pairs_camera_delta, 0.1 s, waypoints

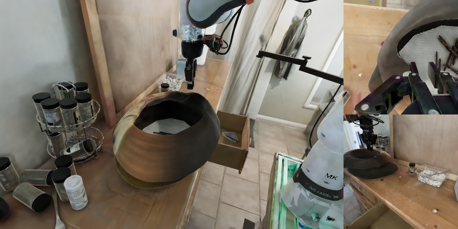R 74 -115 750, 4 85 52, -23 51 -82, 21. Camera 789, 6 -85 -53

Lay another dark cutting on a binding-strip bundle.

position x=-32 y=+56 z=-36 rotation rx=-0.7 ry=-0.6 rz=+0.8 grip=+1
